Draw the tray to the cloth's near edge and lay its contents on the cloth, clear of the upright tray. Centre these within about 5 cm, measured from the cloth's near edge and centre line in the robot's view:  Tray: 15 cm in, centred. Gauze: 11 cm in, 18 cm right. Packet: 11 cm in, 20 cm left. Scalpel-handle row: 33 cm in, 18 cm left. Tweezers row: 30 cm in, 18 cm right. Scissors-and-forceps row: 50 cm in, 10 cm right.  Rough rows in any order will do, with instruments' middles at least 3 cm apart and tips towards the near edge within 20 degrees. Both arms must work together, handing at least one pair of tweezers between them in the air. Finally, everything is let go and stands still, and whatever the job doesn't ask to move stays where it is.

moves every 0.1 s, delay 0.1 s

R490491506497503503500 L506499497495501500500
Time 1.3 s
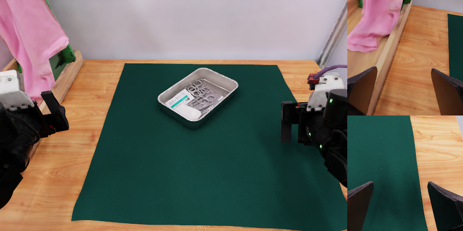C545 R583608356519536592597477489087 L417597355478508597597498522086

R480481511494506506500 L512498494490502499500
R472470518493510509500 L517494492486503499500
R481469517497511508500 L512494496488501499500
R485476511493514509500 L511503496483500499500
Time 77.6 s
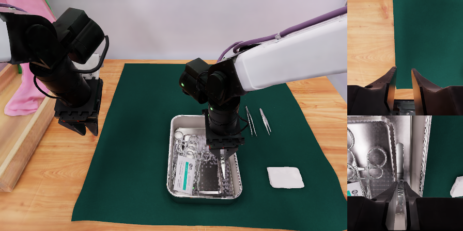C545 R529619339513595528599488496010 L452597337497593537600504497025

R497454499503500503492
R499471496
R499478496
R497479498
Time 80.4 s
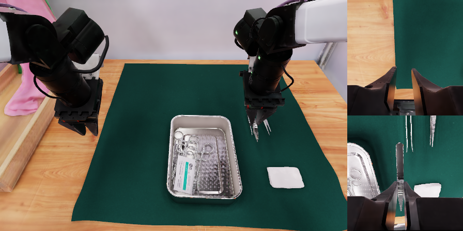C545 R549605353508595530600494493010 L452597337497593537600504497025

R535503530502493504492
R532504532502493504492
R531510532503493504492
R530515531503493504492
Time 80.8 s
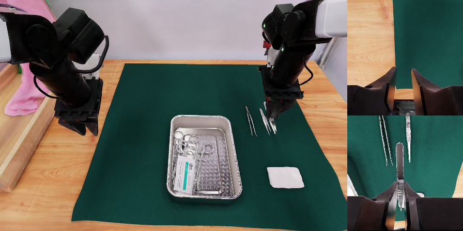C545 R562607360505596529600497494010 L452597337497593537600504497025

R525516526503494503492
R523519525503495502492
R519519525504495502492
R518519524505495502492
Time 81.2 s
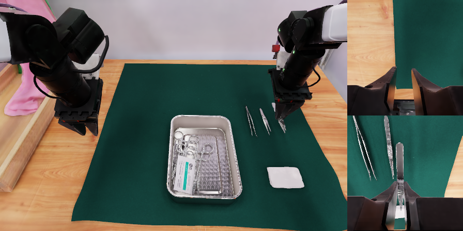C545 R571613365503596527600498496010 L452597337497593537600504497025

R513513520505496502492
R511511518505497502492
R509509516504497502492
R509511515504497502492
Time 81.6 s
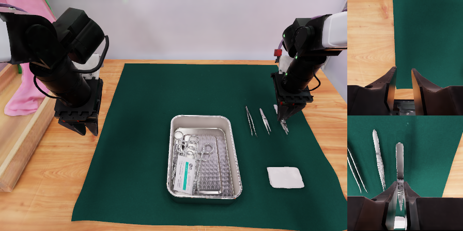C545 R574618369502596529600498498010 L452597337497593537600504497025

R509512513503498501492
R508509513504498501492
R507507512504498501492
R506508510503498501492
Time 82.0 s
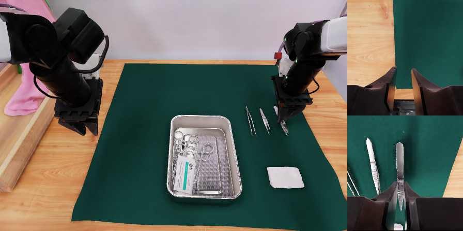C545 R576621370502596529600499498010 L452597337497593537600504497025

R505510508502498502492
R504511506502498502492
R503508506502498502492
R503505505502499501492
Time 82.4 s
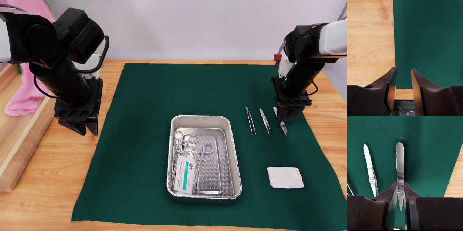C545 R577623372502596529600499499010 L452597337497593537600504497025

R503504503
R503504502
R503504502
R503504502
R502504502
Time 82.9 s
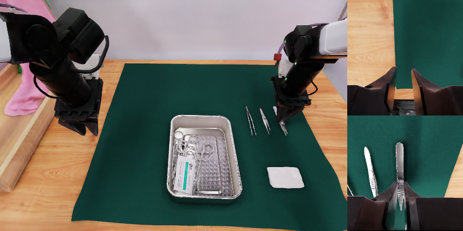C545 R577623373501595531600499499010 L452597337497593537600504497025

R502504500
R500503499
R499502498
R499502497
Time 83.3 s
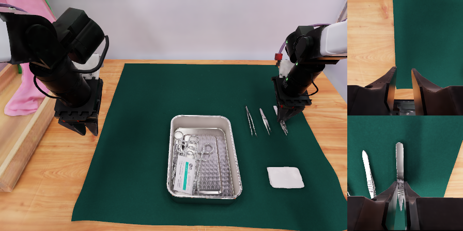C545 R578624374501595532600499499010 L452597337497593537600504497025

R499501497
R500501498
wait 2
R500500499500500500514
R500500499500500500511
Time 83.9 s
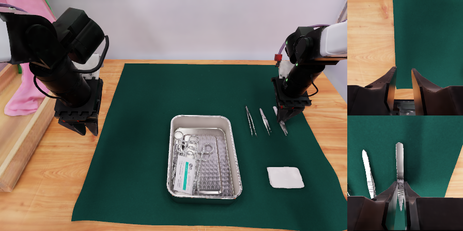C545 R577624373500595532600500499010 L452597337497593537600504497025

R500500499500500500510
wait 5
R501496499
R501492499
R499478498
R498464498
R484451493503502499500
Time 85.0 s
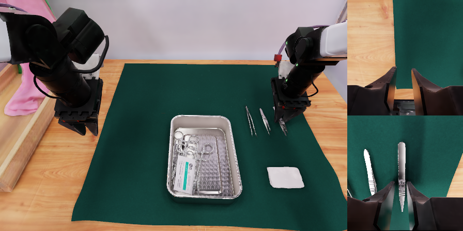C545 R577624373499595531600501500020 L452597337497593537600504497025

R469438493508503499500
R460437493511504499511
R453446490512504500511
R458462484508506500509
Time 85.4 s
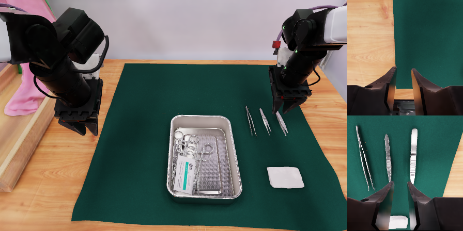C545 R569610371501593536600499501026 L452597337497593537600504497025

R462479479506509500500
R461485480506509499500
R460486482508509499500
R458485487511509500500
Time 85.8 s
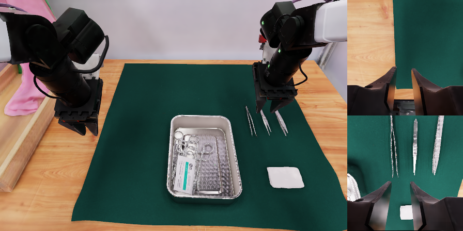C545 R556606364503592540600498499031 L452597337497593537600504497025

R458485490513510500500
R459486493514511501500
R458486494515511501500
R458486494515511501500
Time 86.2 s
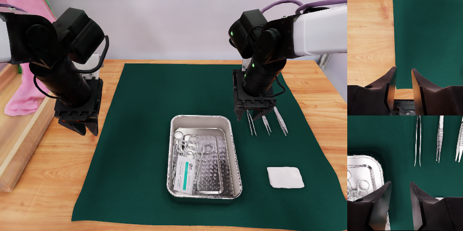C545 R545605358506589545600496497031 L452597337497593537600504497025

R459486494515511501500
R458485494515511502500
R459487493515511502500
R463488494514511501500
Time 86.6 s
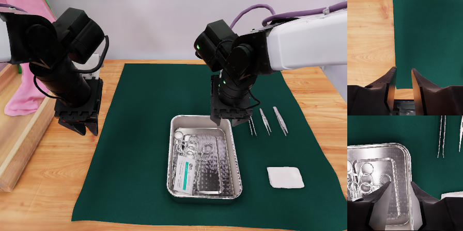C545 R530604353509584553600495492031 L452597337497593537600504497025

R465494496513511501500
R469500498511511501500
R478499503509509501500
R485501508509508502500
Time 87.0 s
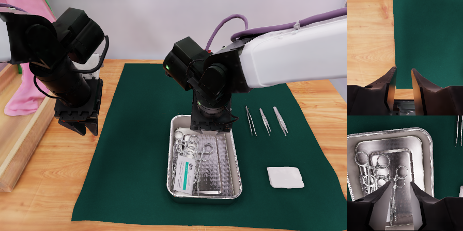C545 R521605348512580558599494488031 L452597337497593537600504497025

R490501512508507503500
R492504512508505503500
R494505509506504502500
R496507506505503501500
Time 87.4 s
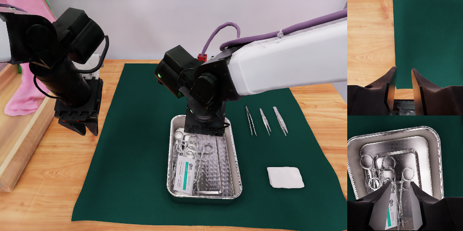C545 R518607349513578561599496484031 L452597337497593537600504497025

R496506506504503501500
R496507505504503500500
R497508505503503500500
R498508504503503500500
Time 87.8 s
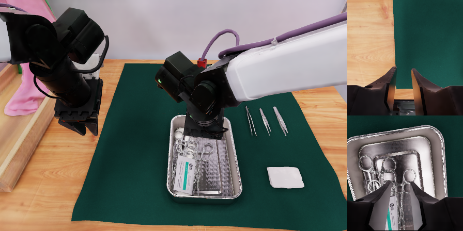C545 R518611349513578562599496483031 L452597337497593537600504497025

R498508504503502500500
R498506504504502500500
R497503505504502500500
R497500505503502500500
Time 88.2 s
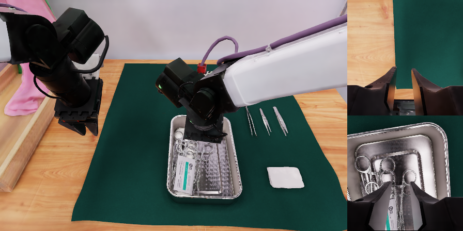C545 R518613349513578561599496483031 L452597337497593537600504497025

R497498505503502500500
R497497504503502500500
R497497504503502500500
R497497504503502500500
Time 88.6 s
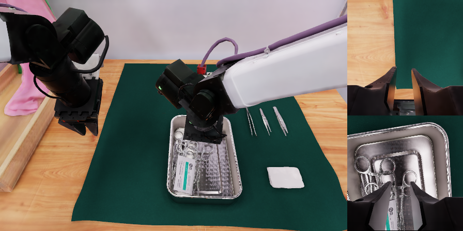C545 R518614349514577562598496483031 L452597337497593537600504497025

R497497503502502501500
R497496503
R497496503
R497496503
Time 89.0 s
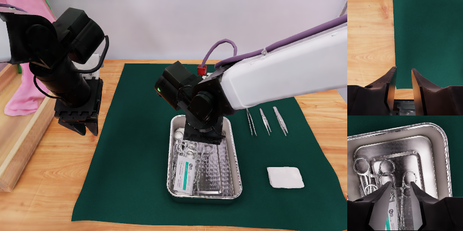C545 R519614349515577563598496481031 L452597337497593537600504497025

R497496503
R497497502
R498498501
hold
